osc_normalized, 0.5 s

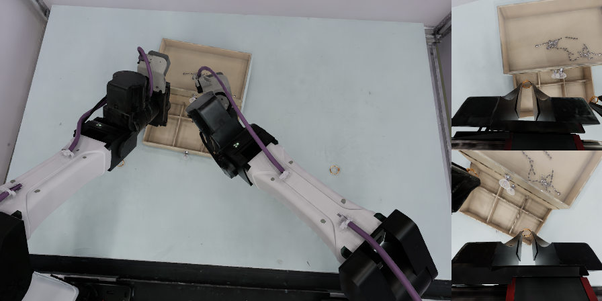R 385 32 79, 58 21 -79, 35 -94 1, 21. L 455 173 77, 75 -19 -63, -24 -97 0, 21. Camera 147 1 753, 28 2 -96, 6 -100 0

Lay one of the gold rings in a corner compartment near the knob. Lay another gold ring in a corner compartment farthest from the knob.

[0.028, 0.009, -0.169, 0.000, 0.000, 0.000, 0.67, 0.054, -0.011, -0.156, -0.001, -0.004, 0.011, 0.76]
